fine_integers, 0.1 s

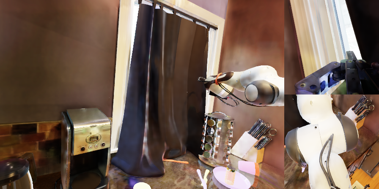R 757 -534 499, 79 -49 -36, 58 78 21, 0. Camera 50 619 538, 84 -54 -10, -54 -84 8
75692,-53357,49903,7475,17951,-2166,44

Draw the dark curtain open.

77986,-55387,50625,7506,17338,-2011,3
